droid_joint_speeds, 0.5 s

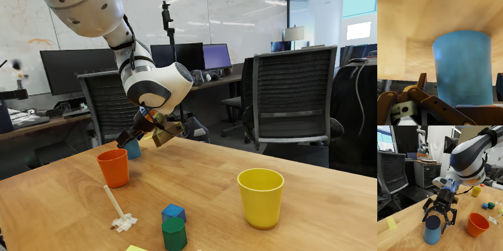R joints -23 57 40 -94 19 128 -118, 597 274 45, -26 71 -66, -94 -35 0, 88. Camera 299 -441 291, 60 75 -27, 75 -65 -12

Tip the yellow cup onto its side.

[0.00, 0.00, 0.00, 0.00, 0.00, 0.00, 0.00, 0.00]
